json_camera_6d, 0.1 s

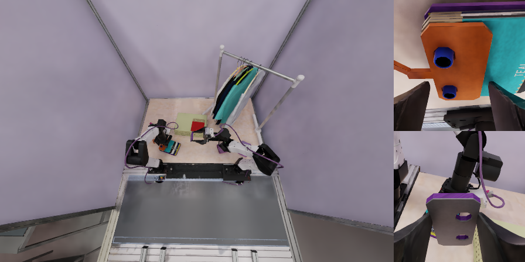R -21 37 779, -99 -7 -12, 4 -97 23, 54. L -289 121 985, -2 45 89, 94 30 -13, 70. Camera 962, -3 -47 -88
{"right": {"position": [-0.021, 0.037, 0.779], "rotation": [0.133, -0.222, -0.966, 0.038, -0.973, 0.229], "gripper": 0.054}, "left": {"position": [-0.289, 0.121, 0.985], "rotation": [0.330, -0.839, 0.432, 0.944, 0.302, -0.135], "gripper": 0.070}}

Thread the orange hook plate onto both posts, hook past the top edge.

{"right": {"position": [-0.021, 0.037, 0.779], "rotation": [0.134, -0.221, -0.966, 0.038, -0.973, 0.228], "gripper": 0.040}, "left": {"position": [-0.289, 0.121, 0.985], "rotation": [0.330, -0.839, 0.432, 0.944, 0.302, -0.134], "gripper": 0.072}}
